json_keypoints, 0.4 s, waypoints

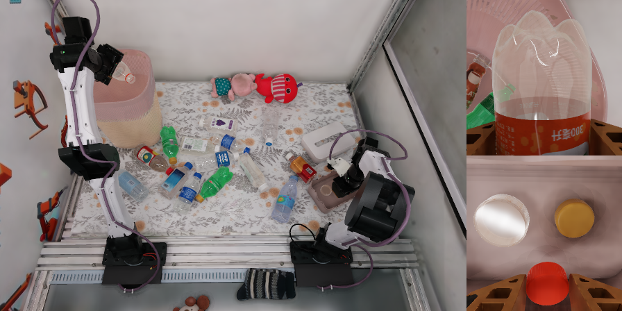R 204 -411 49, -1 -3 -100, 44 -90 3, 29. L 519 368 329, 68 -1 -73, 61 -54 58, 55. Camera -167 4 958, 49 -2 -87, -1 -100 2
{"right": {"points": [205.6, -407.0, 168.5, 193.1, -389.1, 47.9, 215.0, -433.4, 49.2]}, "left": {"points": [437.4, 369.1, 416.6, 542.1, 347.8, 350.3, 496.2, 387.8, 307.0]}}

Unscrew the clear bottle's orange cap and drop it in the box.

{"right": {"points": [207.4, -409.1, 153.2, 195.4, -388.3, 33.4, 215.3, -429.4, 33.0]}, "left": {"points": [479.6, 377.0, 308.3, 556.3, 364.2, 210.2, 507.5, 412.4, 191.5]}}
